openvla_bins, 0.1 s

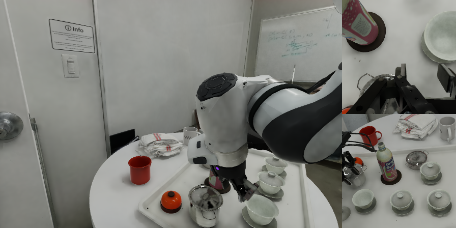R 176 218 467, 29 79 54, 57 31 -76, 45. Camera 435, 2 -97 -26

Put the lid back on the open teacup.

131 133 122 123 130 136 138
